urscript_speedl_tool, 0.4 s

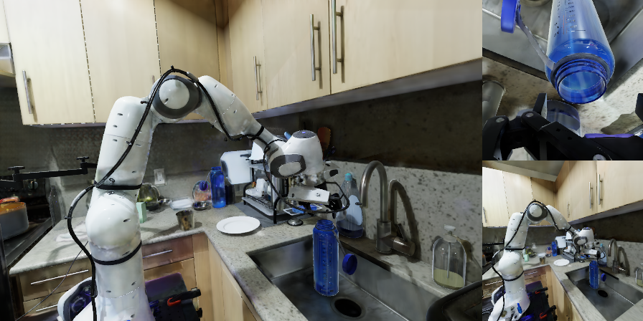R 285 324 853, 26 91 34, -79 -1 62, 85. Camera 632, -1 11 99, 100 6 0

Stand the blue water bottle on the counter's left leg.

speedl(in_tool([-0.002, -0.001, 0.047, 0.00, 0.00, 0.00]), a=5)
rq_move(0)
